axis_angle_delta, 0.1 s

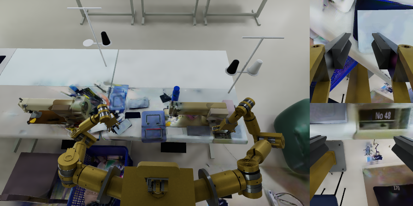R 371 -462 123, 0 1 -100, -3 -100 -1, 91. L 410 362 52, 1 -1 -100, 65 -76 1, 33. Camera -112 -5 1381, 51 3 -86, 4 -100 -2

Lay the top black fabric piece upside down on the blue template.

right position: 0.0 0.0 0.0; rotation: -0.97 0.11 0.24 0.1
left position: -0.1 0.0 -2.4; rotation: 0.32 0.32 0.89 1.8; gripper: 3.1
